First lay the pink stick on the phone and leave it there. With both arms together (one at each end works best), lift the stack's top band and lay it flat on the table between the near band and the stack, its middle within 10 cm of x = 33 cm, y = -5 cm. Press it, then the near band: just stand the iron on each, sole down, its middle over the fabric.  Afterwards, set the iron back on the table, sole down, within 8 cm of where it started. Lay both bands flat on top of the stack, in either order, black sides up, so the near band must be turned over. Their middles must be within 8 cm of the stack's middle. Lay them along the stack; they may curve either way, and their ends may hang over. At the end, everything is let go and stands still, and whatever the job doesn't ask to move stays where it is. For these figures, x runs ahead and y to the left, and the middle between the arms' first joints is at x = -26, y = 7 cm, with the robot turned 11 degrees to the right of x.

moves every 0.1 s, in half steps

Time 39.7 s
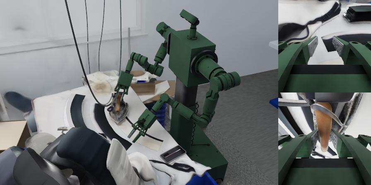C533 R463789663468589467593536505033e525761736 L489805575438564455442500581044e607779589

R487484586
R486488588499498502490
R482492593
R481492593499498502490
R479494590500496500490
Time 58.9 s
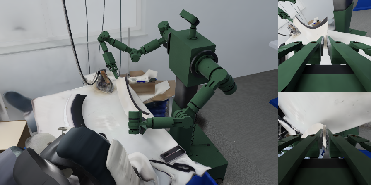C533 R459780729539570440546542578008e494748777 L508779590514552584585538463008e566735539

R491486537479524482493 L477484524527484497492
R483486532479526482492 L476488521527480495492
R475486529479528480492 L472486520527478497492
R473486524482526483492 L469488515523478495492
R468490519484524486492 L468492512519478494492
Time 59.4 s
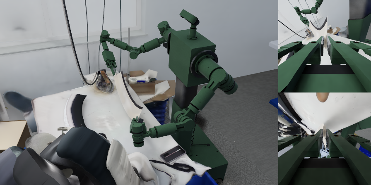C533 R453777737531550419571545555008e496749787 L499774595497529596591541490008e569741541

R458490517484526484492 L462492512521476495492
R452490515487530483492 L454492510522474493492
R447490513487532483492e510502531 L446494509520472492492
R441492511488532485492e513504530 L442494508520470492492
R444496508492530487492 L443496506516472491492
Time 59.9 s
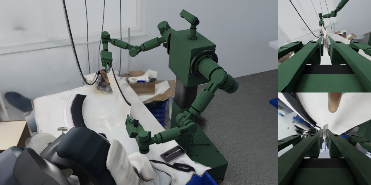C533 R438774740511536407589537525008e498749794 L484772597472512595592533523008e575751546

R448496503494528487492 L446500504511474491492
R441498501494532485492 L440500502511472491492
R432500500496536486492 L434500502512468489492
R434500496498534487492 L432500500510468489492
R434500494500534487492 L432502500508468488492
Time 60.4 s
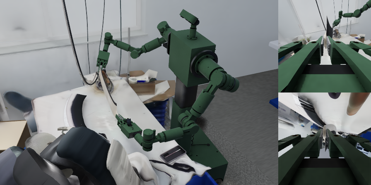C533 R420773740484533407597525493008e501754792 L465771597445507584583521552008e580760556

R439500492503532491492 L439502500506470489492
R444500489503530491492 L445502500504474489492
R443500487506530489492 L442502497503472486492
R440500483508532490492 L436500495501468485492
R443498480510534491492 L441500494498470487492
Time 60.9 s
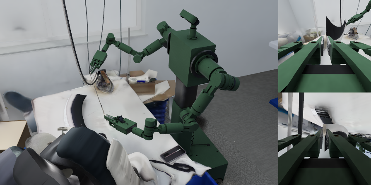C533 R403773737459541418591516463008e505759783 L447772595424513564565510575008e582766568

R448500478512532489492 L445498494496470486492
R457500477513528492492 L454498492496472486492
R465498477515526494492 L462498493496476486492
R468498476515528494492 L462500489493474485492
R467498472517528493492 L462498489490474486492
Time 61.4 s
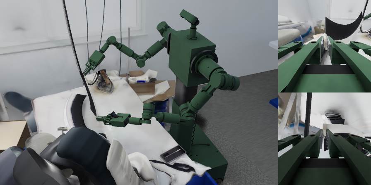C533 R391773732442555440578517440008e506761771 L435772591413529540543507590008e579765582

R469498468519526494492 L463496485491476484492
R468496464521526495492 L462494482489476483492
R468498459523524495492 L460494480486476485492
R468496459523522495492 L461496478487478483492
R469498460523520495492 L462496476485480482492
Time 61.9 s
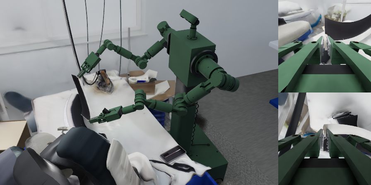C533 R382773723434568469562527427008e502754756 L424772584413547514523513597008e568756593

R470498458524518498492 L462494476484482484492e458458492
R468498457524518498492 L462496474484484486492e457458477
R468498457524516498492 L463498466482484485492
R469500455522514499492 L461498465486488487492
R468502453520512498492 L461498465487490489492
